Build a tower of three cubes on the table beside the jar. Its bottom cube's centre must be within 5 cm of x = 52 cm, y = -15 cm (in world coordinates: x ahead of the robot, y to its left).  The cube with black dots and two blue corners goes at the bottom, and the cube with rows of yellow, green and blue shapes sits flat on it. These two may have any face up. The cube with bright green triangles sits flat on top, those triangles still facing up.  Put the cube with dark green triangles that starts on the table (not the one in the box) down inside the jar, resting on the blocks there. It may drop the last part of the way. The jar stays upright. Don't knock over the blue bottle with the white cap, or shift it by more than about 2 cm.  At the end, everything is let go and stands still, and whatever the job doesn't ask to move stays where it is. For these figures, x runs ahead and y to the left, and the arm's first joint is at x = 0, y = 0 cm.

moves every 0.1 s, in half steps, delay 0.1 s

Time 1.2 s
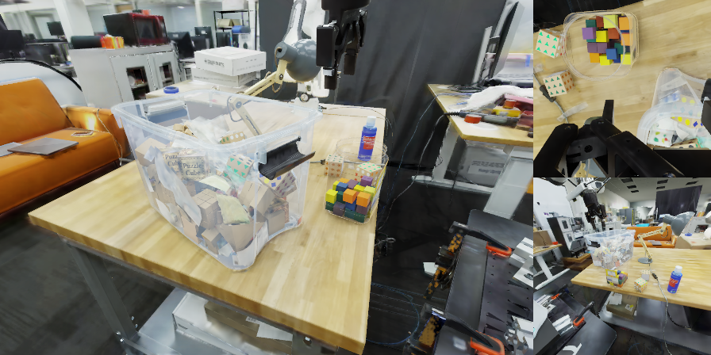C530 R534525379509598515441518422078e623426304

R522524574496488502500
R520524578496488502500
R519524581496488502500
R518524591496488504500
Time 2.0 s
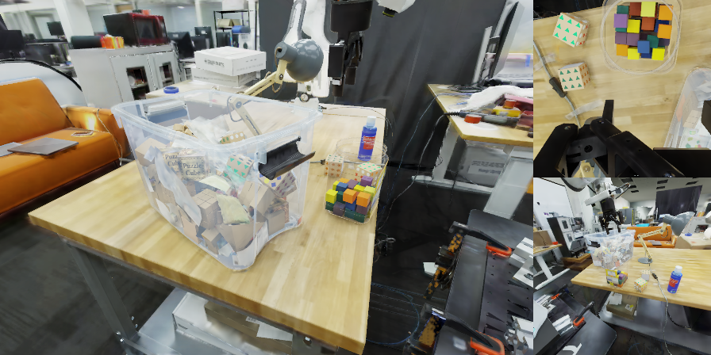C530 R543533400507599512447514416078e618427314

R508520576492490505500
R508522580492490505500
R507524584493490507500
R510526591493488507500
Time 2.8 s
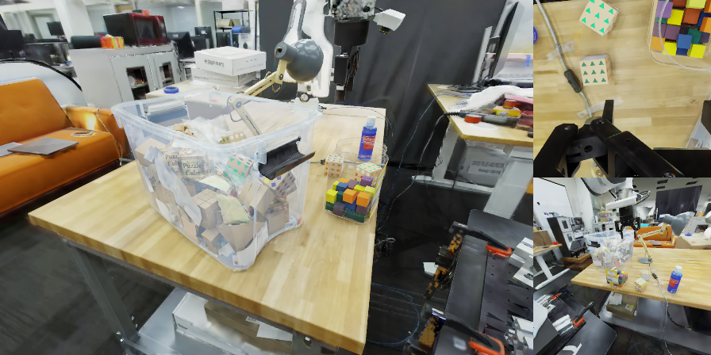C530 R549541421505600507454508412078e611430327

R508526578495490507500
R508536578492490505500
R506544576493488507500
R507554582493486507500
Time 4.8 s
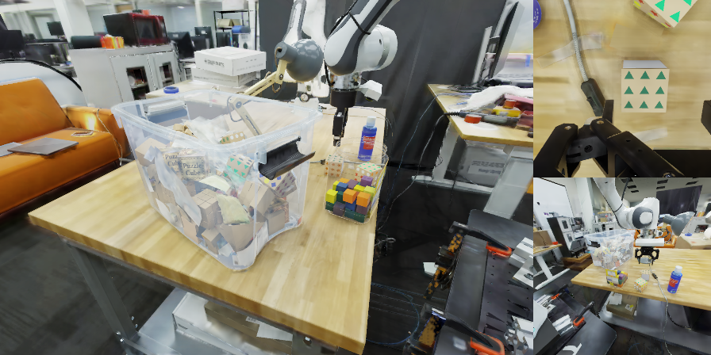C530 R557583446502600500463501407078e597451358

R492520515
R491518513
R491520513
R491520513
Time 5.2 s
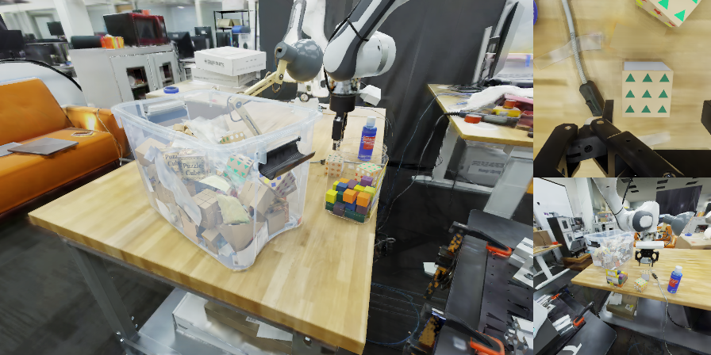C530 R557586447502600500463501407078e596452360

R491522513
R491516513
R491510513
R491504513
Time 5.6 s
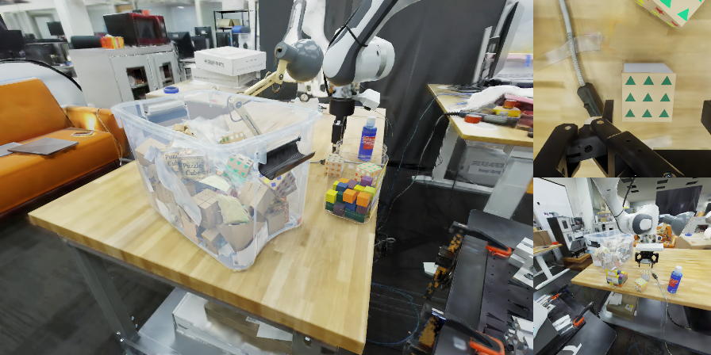C530 R557589447502600500463501407078e595454361

R491500513
R495500511
R497500506
hold
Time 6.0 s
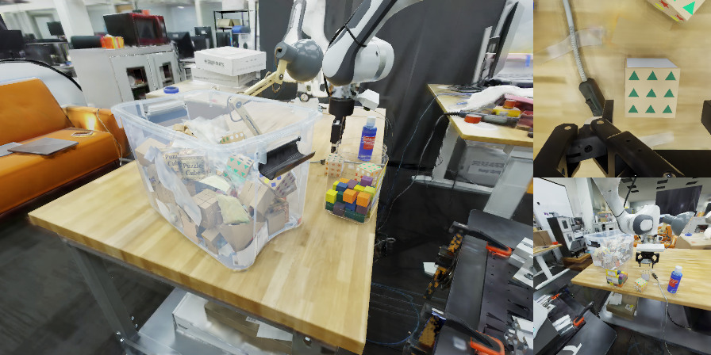C530 R556589448500600500463500407078e596454362

hold
hold
hold
hold
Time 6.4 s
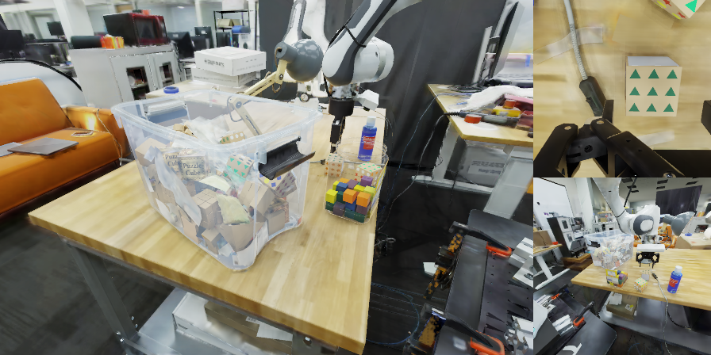C530 R556589448499600500464500407078e595455362

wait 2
R502520498
R504542498
R504558496
R506566495
R504558498
R502546500
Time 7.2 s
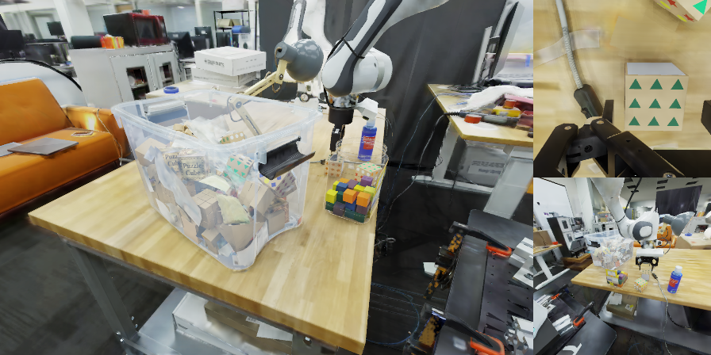C530 R556597448500600500463500407078e594458364

R498526502
R496510504
R496500504
R498496502
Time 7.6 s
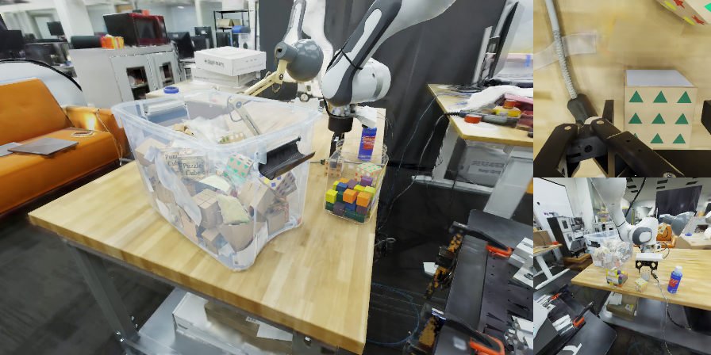C530 R557602448500600500463500407078e593461366

R498498500498500500460
R500498500498500500460
R500498498498500500460
R502500498498500500460
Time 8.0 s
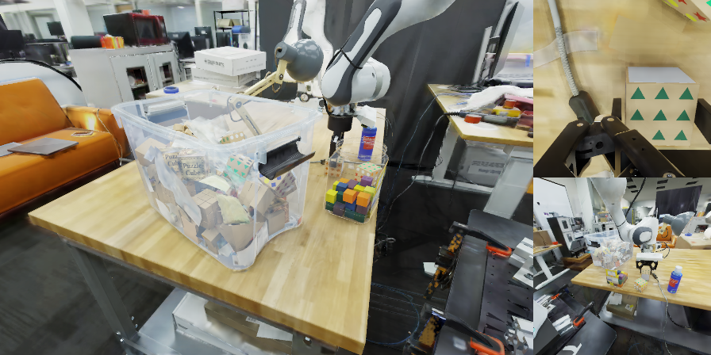C530 R556601448499600500463500407061e594461366

R502500498498500498460
R502500496498500498460
R502500496498500498460
R502500496
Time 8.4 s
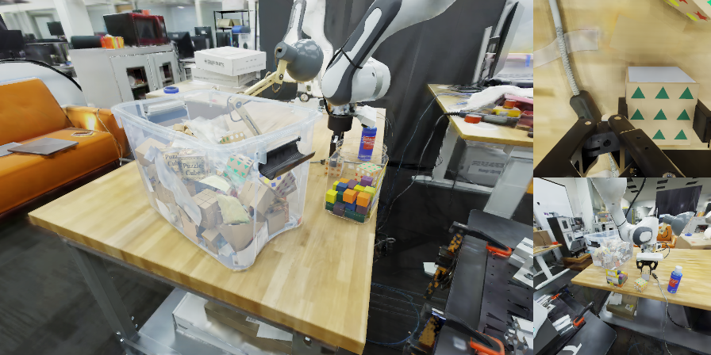C530 R556601448499600500463500407056e594461366

hold
hold
hold
R500476498
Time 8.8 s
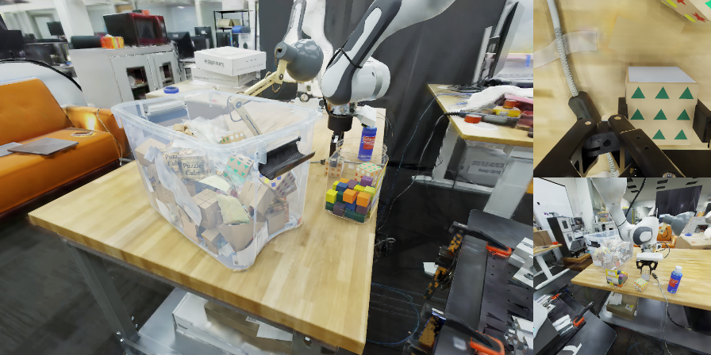C530 R556601448500600500463499407056e594461366

R500450500
R500408500
R502368498
R506340495
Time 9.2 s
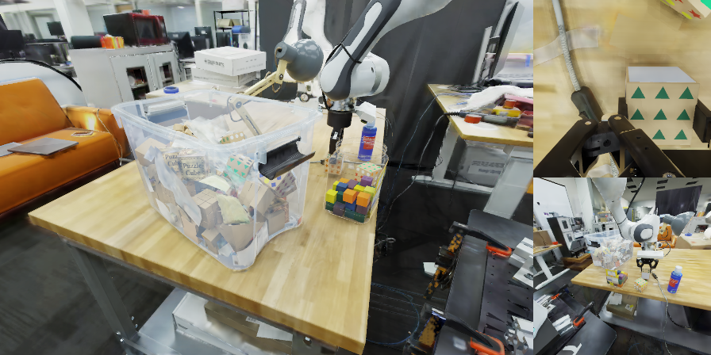C530 R556597449500600499463499407056e595459365

R509326491
R514328480
R517334470
R520348446
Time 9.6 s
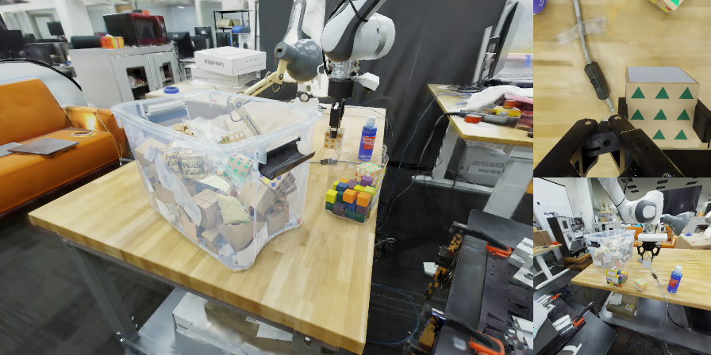C530 R554573449498600498464497407056e599449357

R522360425
R523382393504500496490
R520398369506500495490
R522428363506502495490
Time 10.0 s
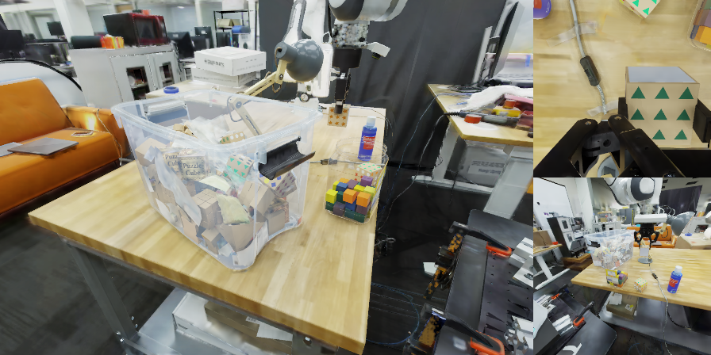C530 R554554442497600497465497406056e604439346

R524450363505502493490
R527466371505502493490
R527476378506502495490
R526480383506504495490
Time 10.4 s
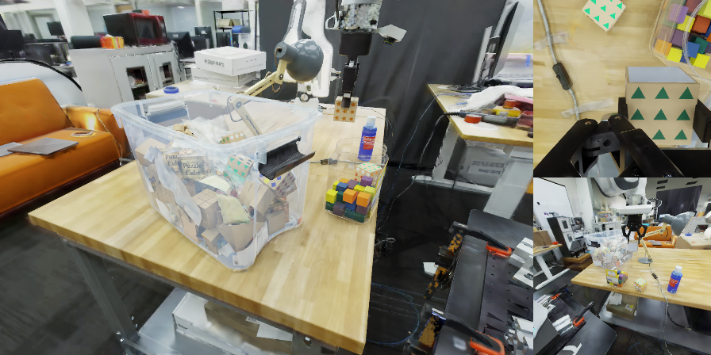C530 R553546424498600497467496406056e610432333

R524482387508504497490
R521486417508504497490
R520490425510504497490
R519496436510504499490
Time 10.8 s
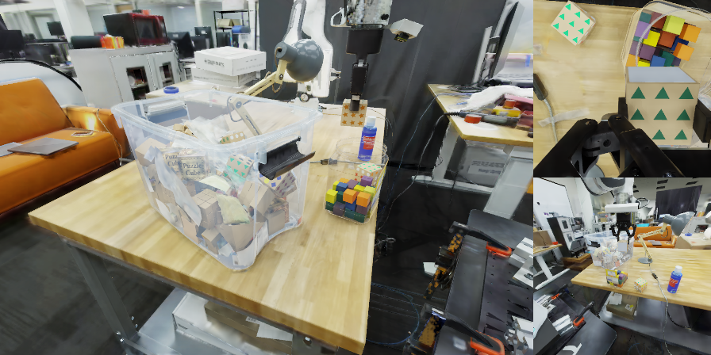C530 R554545410499600495467495406056e614429323

R518500440510504499490
R514500446510504499490
R512498457512504501490
R511498467512504501490
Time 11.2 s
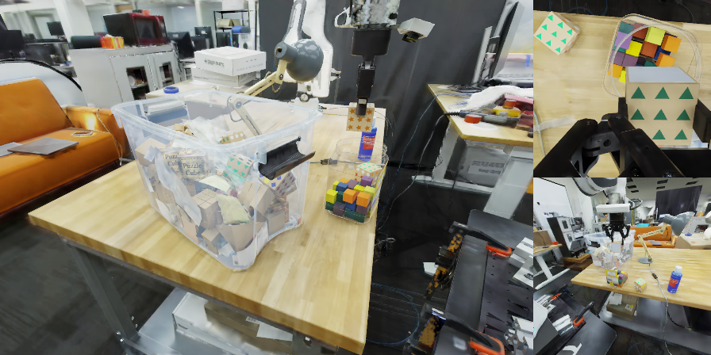C530 R555545402500600494468495405056e617427318

R510502477512504501490
R510506483512504501490
R509510487512504501490
R509514489512504501490
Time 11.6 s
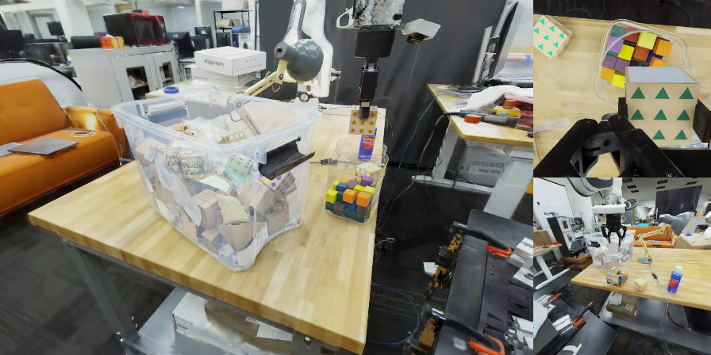C530 R555546398501600495468495405056e618427315

R507514489512504501490
R507508491512506501490
R508504495510506501490
R506498499510504501490
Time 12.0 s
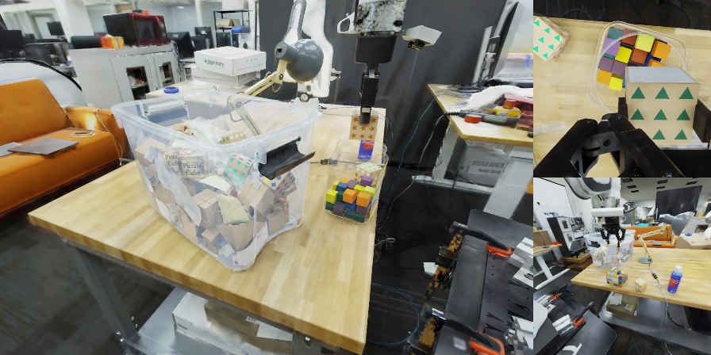C530 R555548396501600495468495405056e618427315

R506496501512504503490
R506496501512504503490
R506496501510504503490
R508496497508504501490
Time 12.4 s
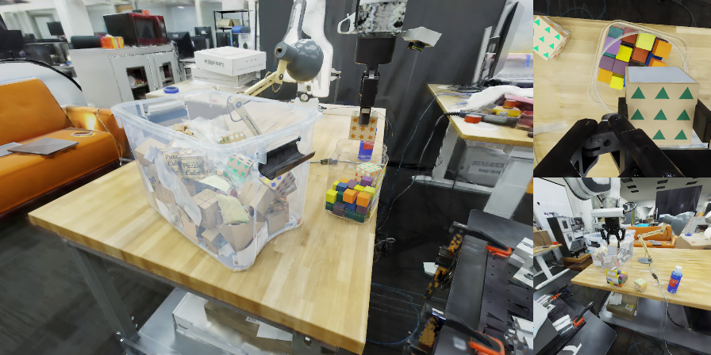C530 R555548396500600496467497406056e618427315

R506496497506502499490
R504496500
hold
hold
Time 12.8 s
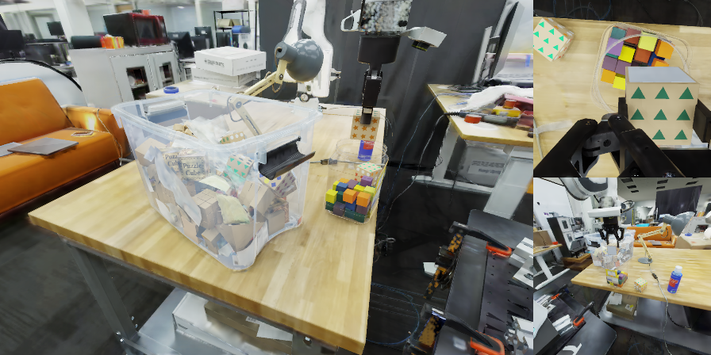C530 R556548396500600500466500406056e620427312

R500502504
R500504504
R498504502
R498504502
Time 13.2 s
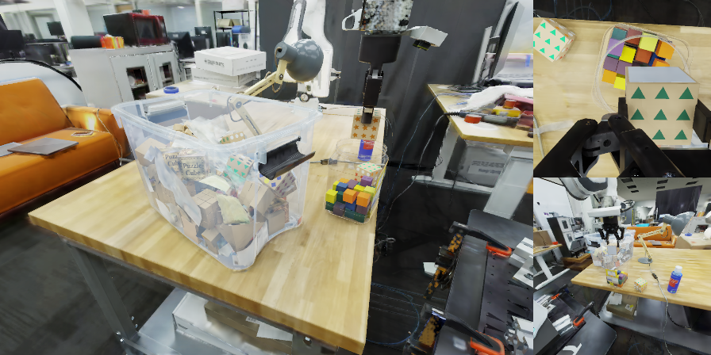C530 R556548396500600500466500406056e620427312

R498504502
R498504502
R498504502
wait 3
R498498502
R496498504
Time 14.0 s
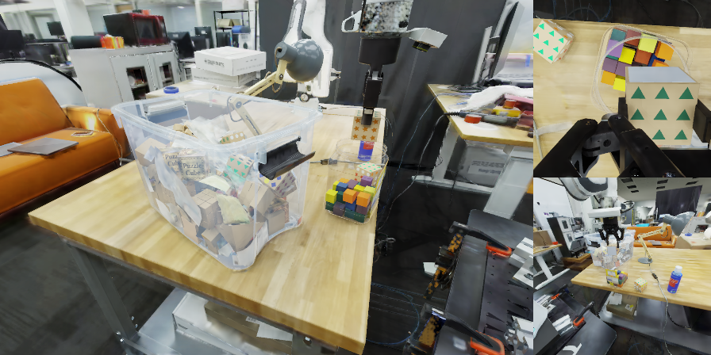C530 R557548396500600499466500406056e620427313

R496496504
R496498504
R498498502
hold
hold
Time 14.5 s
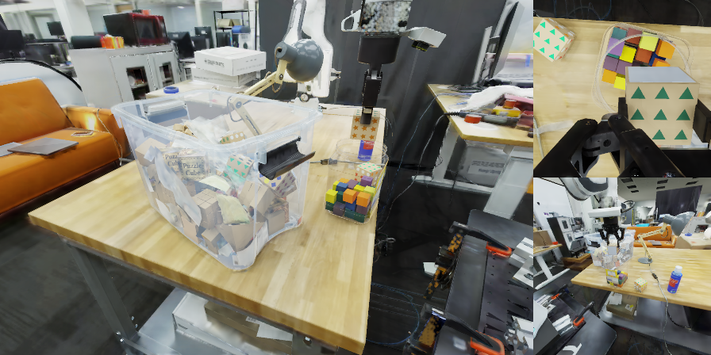C530 R556548396500600500466500406056e619427313

hold
R504522504
R507544509
R507570509
R509590505
R508598499
R508600495
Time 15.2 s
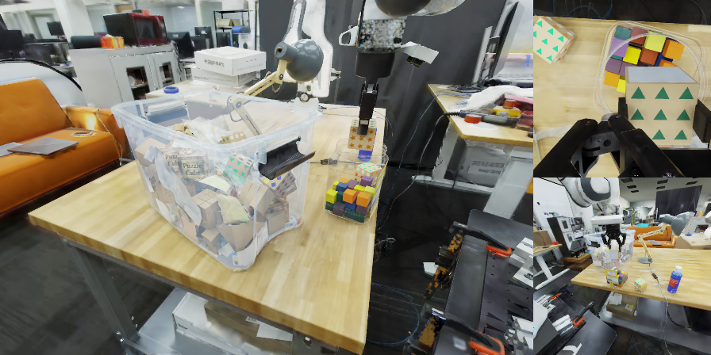C530 R556556398500600500466500406056e616428318

R508584495
R506570495
R506554495
R506542495
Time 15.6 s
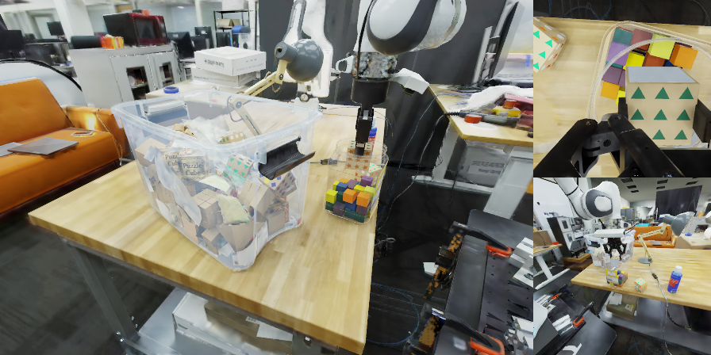C530 R556569398500600499466499406056e611430326

R506526495
R507514493
R507504493502500502514
R507500493502500502511
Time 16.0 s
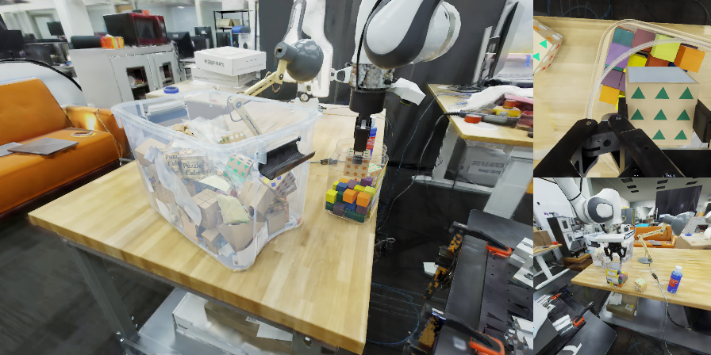C530 R556573398500600499466499406056e609431329

R507498493502500502511
R509500491502500502505
R509498491
R507496493
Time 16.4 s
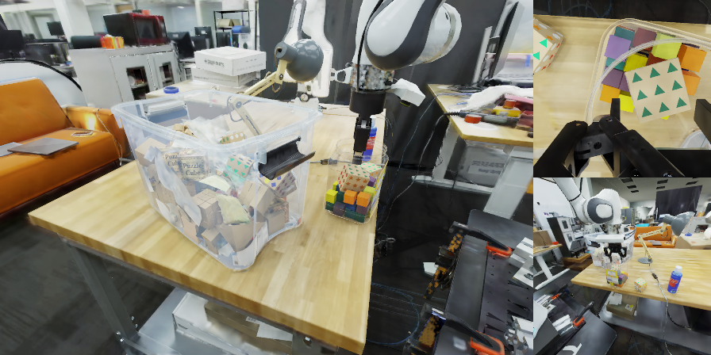C530 R556574398500600500466500406067e609431329

R506494495
R504492498
R502492498
R502494500
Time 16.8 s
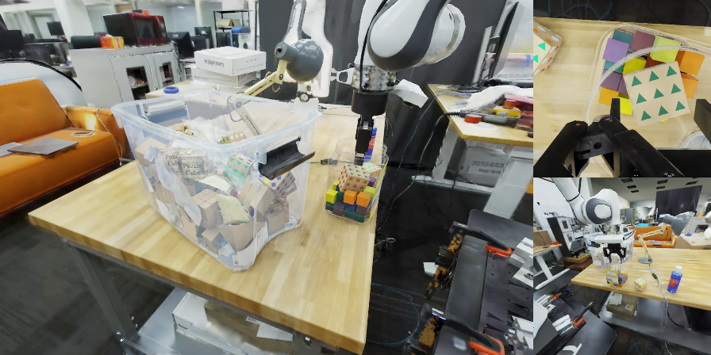C530 R557574397500600500466500406067e609431328

hold
R500474500
R500450500
R502416500
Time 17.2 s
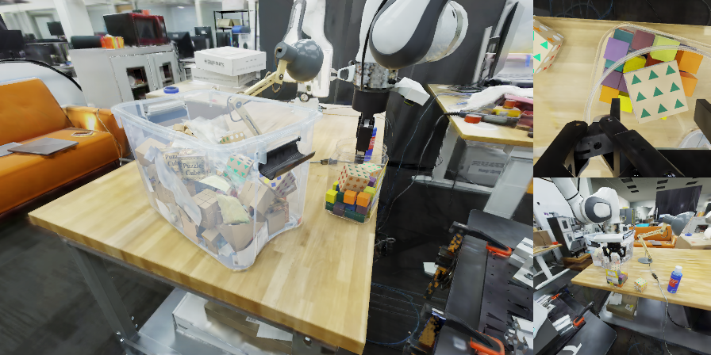C530 R557572398499600501466501406067e611430326

R504390496
R504370496
R502360498
R500352496
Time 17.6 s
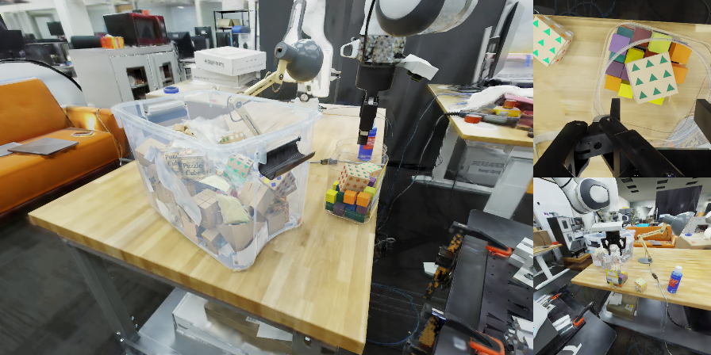C530 R557558398499600502466502406067e616428318

R498348496494500497500
R463366496496500496520
R427386496498500496520
R401432492500500496517
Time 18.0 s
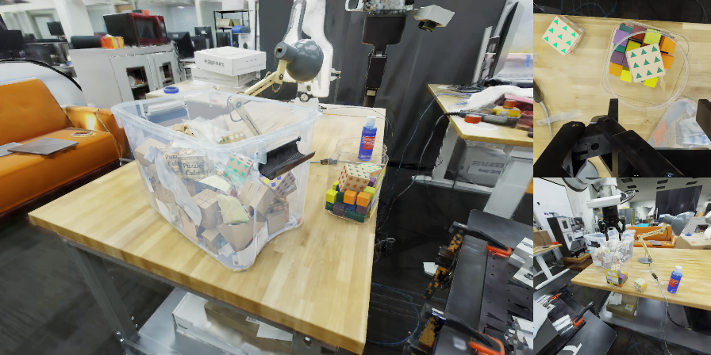C530 R556537398498600503467502406075e623426308

R386472490500502496509
R385500492499504494500
R415514499495504492500
R414518505497506492500
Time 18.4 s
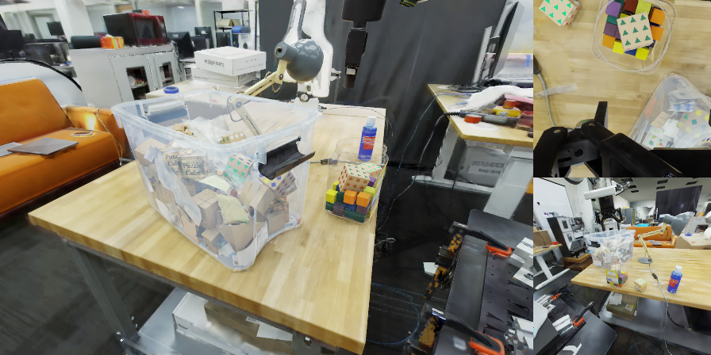C530 R542529395498600506468505405088e621426308

R409518510497506494500
R394514507499506494500
R410512505499504494500
R406514506501504494500
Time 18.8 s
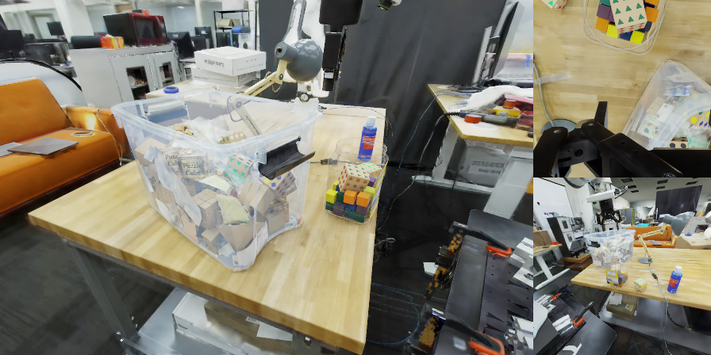C530 R532531395499600507468506405088e616427313

R402516506501506494500
R390516506502506496500
R410516505500506496500
R406518504500506496500
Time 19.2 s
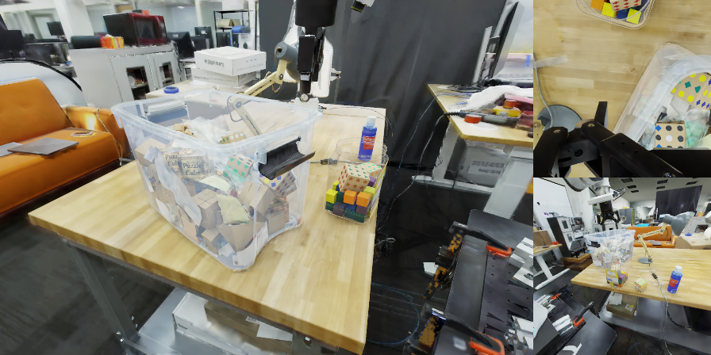C530 R520531394499600510469509405088e610428318

R402520504499506494500
R392520503501506494500
R412520501499506494500
R410520501499506494500
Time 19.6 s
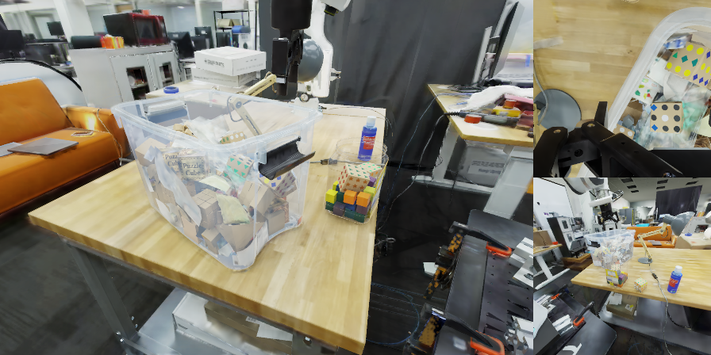C530 R509532394499599512469511406088e604431323

R406520502499506494500
R394520501499506494500
R413520499499506492500
R415538499499506492500
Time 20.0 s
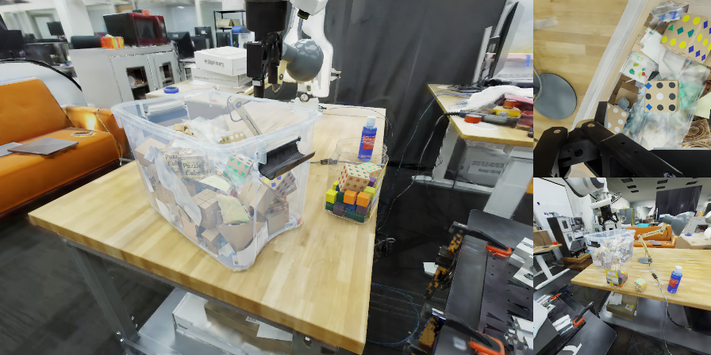C530 R498532394499599514469513406088e598434327

R416554501499506492500
R412564501499506494500
R428578500499508494500
R446584502497508494500
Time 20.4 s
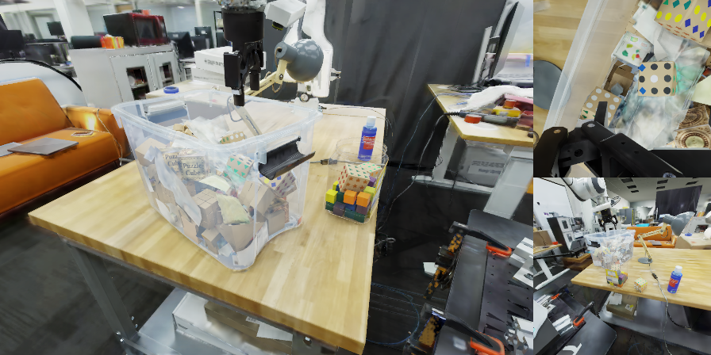C530 R488537394500599516469515406088e591438332

R462582504498508496500
R468572505498506498500
R470560505
R474546505
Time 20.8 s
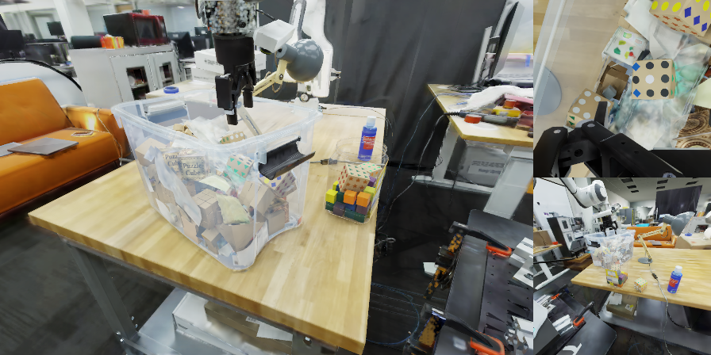C530 R485546393502599515469514406088e586442335

R476540504500506500500
R476538504500506500500
R478540504500506500500
R478542504500506500500
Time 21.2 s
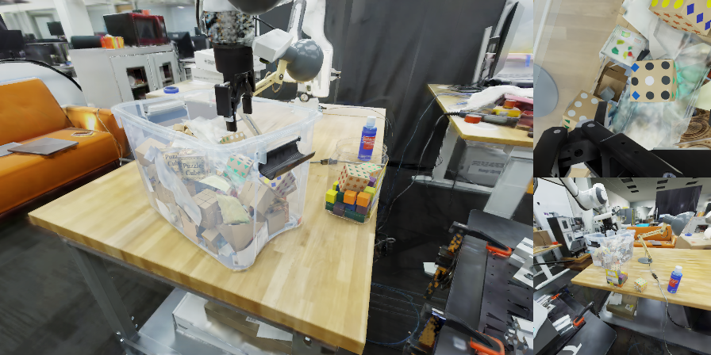C530 R484549393502599514469514406088e585443336

R480542502500506500500
R482542502500506500500
R482536502502506498500
R484530502502506498500
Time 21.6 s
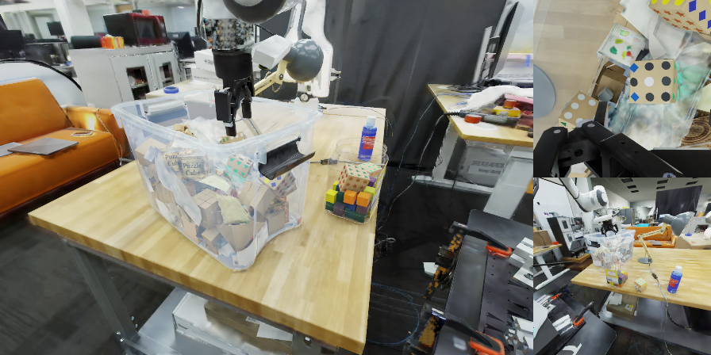C530 R484552394502599514469514406088e584444337

R484526502500506500500
R482522502500506500500
R484522502500506500500
R484522502500506500500
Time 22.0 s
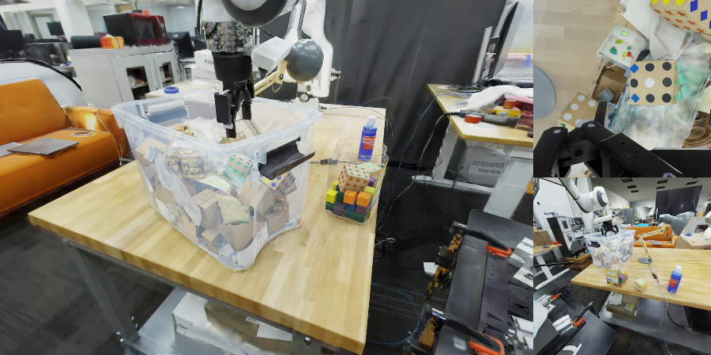C530 R484553394502599515469515406088e583445337

R484520502
R486516503
R490508503
R494502503
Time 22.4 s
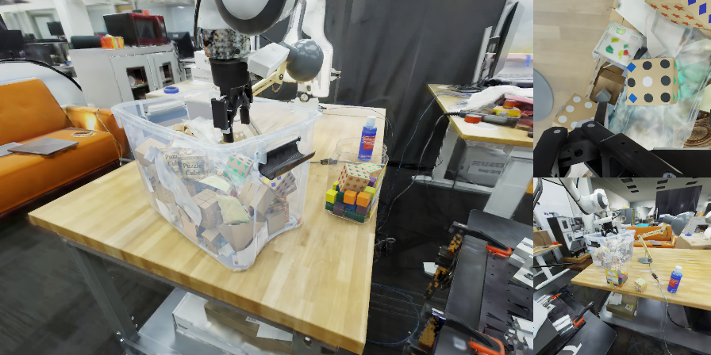C530 R482556393502599514467514407088e581446338

hold
R502494500
R504496500
R506498497
